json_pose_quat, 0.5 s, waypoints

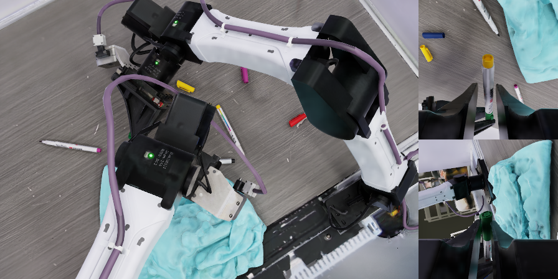R 328 41 134, -30 89 -33, 14 -30 -94, 13. L 258 9 132, 5 -14 -99, -46 88 -15, 23. Camera 146 0 759, 16 -10 -98, -53 -85 0
{"right": {"position": [0.328, 0.041, 0.134], "rotation": [0.573, -0.802, -0.148, 0.082], "gripper": 0.013}, "left": {"position": [0.258, 0.009, 0.132], "rotation": [0.009, -0.238, 0.969, -0.073], "gripper": 0.023}}

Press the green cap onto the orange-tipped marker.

{"right": {"position": [0.333, 0.024, 0.117], "rotation": [0.548, -0.815, -0.173, 0.067], "gripper": 0.000}, "left": {"position": [0.260, 0.014, 0.161], "rotation": [0.015, -0.288, 0.955, -0.072], "gripper": 0.025}}
